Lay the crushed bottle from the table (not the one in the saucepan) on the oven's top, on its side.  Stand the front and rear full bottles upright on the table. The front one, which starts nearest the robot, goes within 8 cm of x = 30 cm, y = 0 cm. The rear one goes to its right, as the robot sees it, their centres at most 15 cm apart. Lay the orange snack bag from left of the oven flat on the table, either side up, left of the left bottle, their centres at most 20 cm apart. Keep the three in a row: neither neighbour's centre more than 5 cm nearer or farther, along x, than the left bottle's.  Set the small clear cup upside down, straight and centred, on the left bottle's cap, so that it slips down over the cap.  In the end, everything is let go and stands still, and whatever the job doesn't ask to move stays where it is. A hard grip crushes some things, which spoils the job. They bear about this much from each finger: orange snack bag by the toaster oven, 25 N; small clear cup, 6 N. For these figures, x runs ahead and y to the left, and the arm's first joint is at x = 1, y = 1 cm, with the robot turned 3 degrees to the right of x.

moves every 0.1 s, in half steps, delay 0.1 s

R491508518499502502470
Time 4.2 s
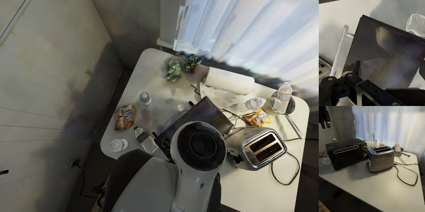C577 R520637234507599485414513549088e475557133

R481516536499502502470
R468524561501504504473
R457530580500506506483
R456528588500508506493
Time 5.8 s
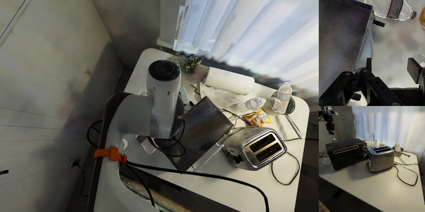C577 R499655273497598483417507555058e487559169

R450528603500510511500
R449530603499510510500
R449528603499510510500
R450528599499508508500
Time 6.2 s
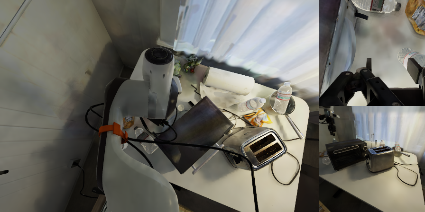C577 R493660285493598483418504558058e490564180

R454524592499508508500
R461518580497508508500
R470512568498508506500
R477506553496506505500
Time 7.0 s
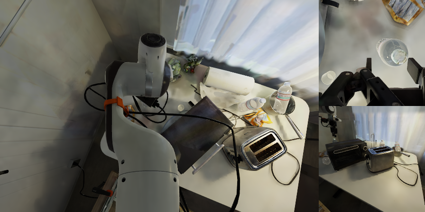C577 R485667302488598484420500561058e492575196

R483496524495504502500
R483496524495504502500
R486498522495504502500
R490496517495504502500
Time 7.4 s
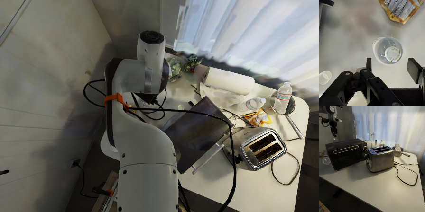C577 R483668305487598484421500561058e492577198

R492494512
R493492508
R494490504
R494490504
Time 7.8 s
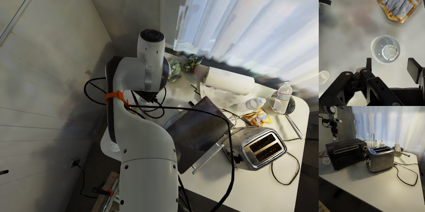C577 R483669306486598483421499561058e493578200

R495490502
R494492504
R495496502
R497498503
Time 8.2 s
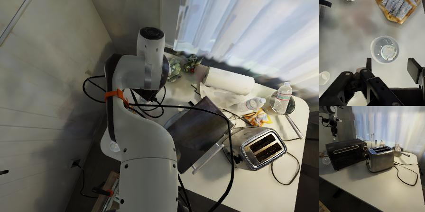C577 R482668306486597482422500562058e492579201

hold
hold
hold
hold
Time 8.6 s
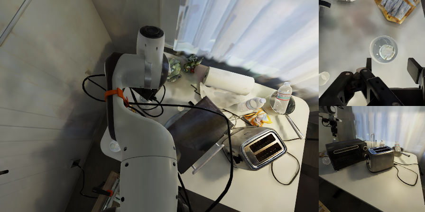C577 R482668307486597482422500562058e492580201

hold
R494514492
R489528488
R486536485
R488534485
R491532490
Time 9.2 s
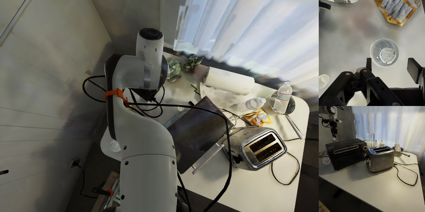C577 R481670306486597480422501562058e492580202

R494530492
R494528494506502500500
R494528494506502500500
R494528492
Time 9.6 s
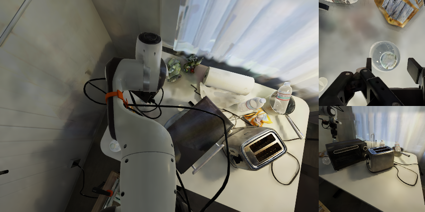C577 R480674305486597480422501562058e492580202

R495526490
R496522492
R496516492
R498510495
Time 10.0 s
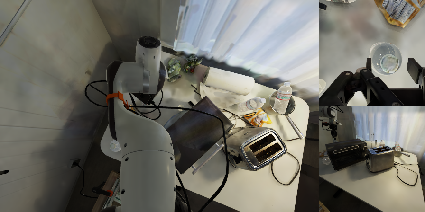C577 R479677304486597480422501562058e492580202

R499506496504500499460
R499506496504500499460
R499504496504500499460
R500504494504500499460
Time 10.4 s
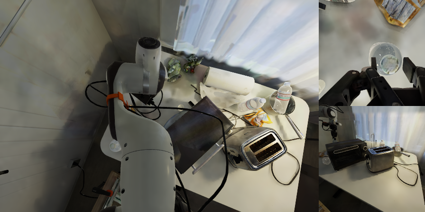C577 R479678305486597481422501562040e492580202

R501500492503500499465
R501496492503500499474
R502496494500500500474
R502496494500500500474
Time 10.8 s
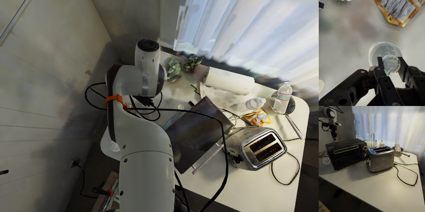C577 R479678304486597482422500562027e492579201

R503498497
hold
hold
hold
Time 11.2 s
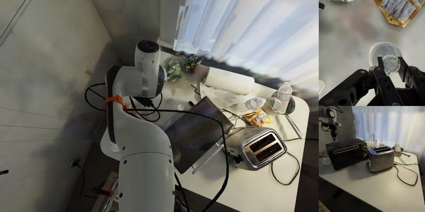C577 R479678304486597483422500562027e492578200

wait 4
R500474500
R500450500
R507408487
R512370477
R522348457500502500490
R529340442
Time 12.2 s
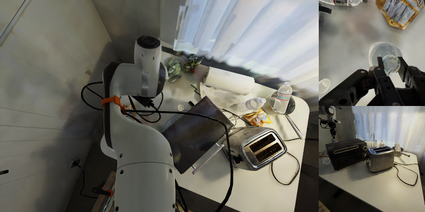C577 R480669301486597482422501563027e492575196

R533346431501502503490
R536354422501502503490
R537362415
R537366413500502500490
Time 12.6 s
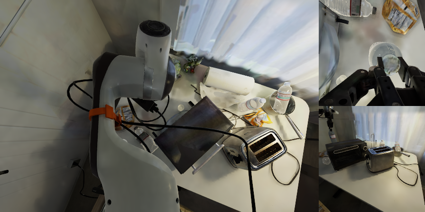C577 R485646292485597483424500565027e490567185

R536370411
R537374407500502500490
R542386400
R547394392502504501490
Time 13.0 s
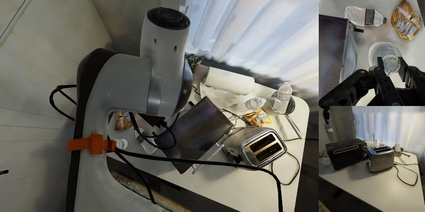C577 R491627279485597482425501566027e488561172

R548418396
R543438403
R539454410502502501490
R525472435
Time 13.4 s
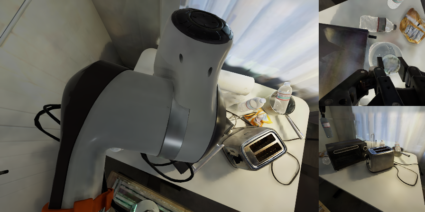C577 R499615264485597483427500568027e485557160

R527480435
R530482432500500500490
R536482422500502500490
R529482436
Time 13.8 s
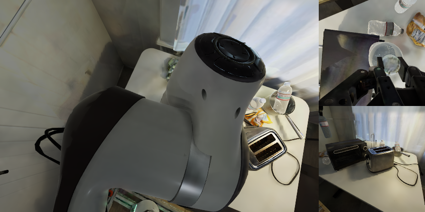C577 R503612253485597483428501569027e483556151

R530484432
R532488429
R537490420503502499490
R534490436
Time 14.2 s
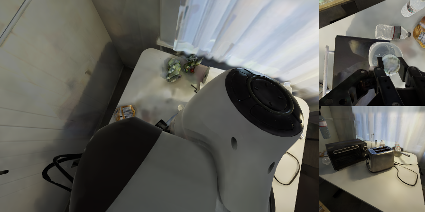C577 R507611242484597483429500570027e480556143

R535490432
R538490429
R544490418499500496490
R539490433
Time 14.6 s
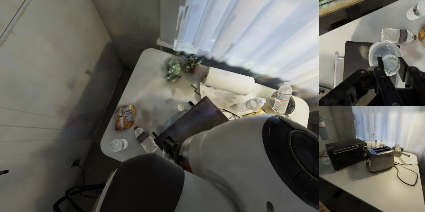C577 R511611232482597485430498571027e477556135

R542490430498500493490
R546490425498500493490
R551488416498500493490
R545488433498500493490
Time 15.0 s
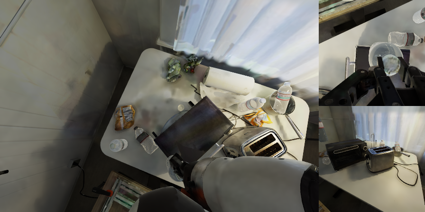C577 R516612221481597485431498572027e474557129

R546486429498500493490
R548488426498500493490
R553488417498500493490
R545488433498500493490
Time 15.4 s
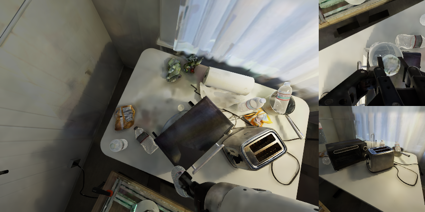C577 R521612211480597486432497573027e471559123

R546490429498500493490
R548492426497500490490
R554494415496500492490
R546492431496500492490
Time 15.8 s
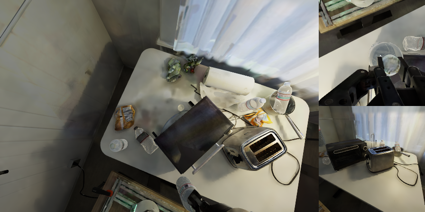C577 R526612200480597486433497574027e468561118

R541510438496500492490
R539530444496500492490
R542548441496500492490
R541536457497500490490
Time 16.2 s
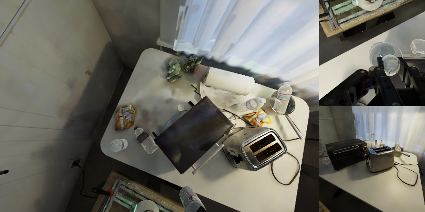C577 R529616190479597486434497575027e466563114

R537548475500500489490
R531558490500498489490
R530574498500498489490
R530556498498498489490
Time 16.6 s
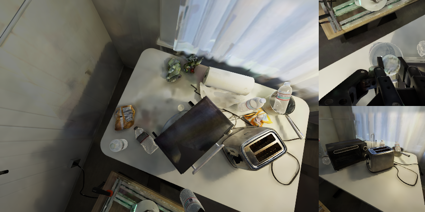C577 R531626186478597486435496576027e464565111

R530560500498498489490
R529562502498498489490
R528572504500498489490
R529554502500498489490
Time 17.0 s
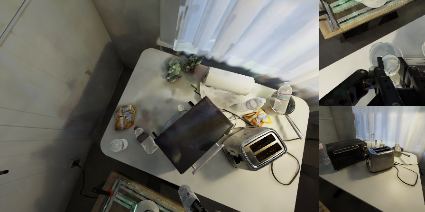C577 R531638187478597486435496576027e464565111

R529558502498498489490
R531562503498498489490
R530572504498498489490
R531556503497498490490
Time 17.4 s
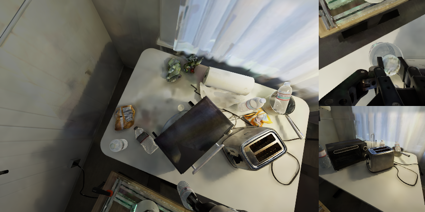C577 R530650187479597486434496575027e464565111

R533560503497498490490
R534564506497498490490
R536570506497498490490
R535550504497498490490
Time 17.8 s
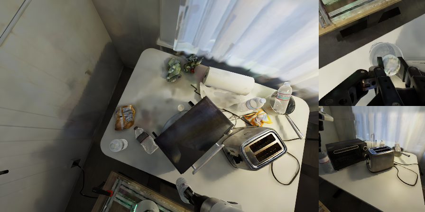C577 R530661188479597487434496575027e465564112

R535542502494498492490
R535534502497498490490
R537532503497498490490
R537528503497498490490
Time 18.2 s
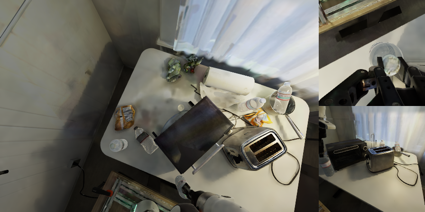C577 R529670188479597487435496575027e467563115

R535524502496498492490
R535516502496498492490
R537512503497498490490
R537510503497496490490
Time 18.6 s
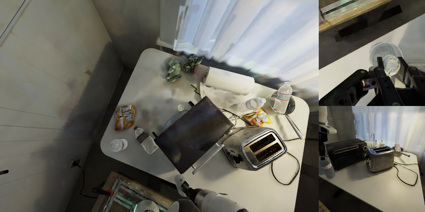C577 R529675188479597487435496576027e469561117

R538510501497496490490
R536510500497496490490
R536506500496496492490
R536500500496496492490
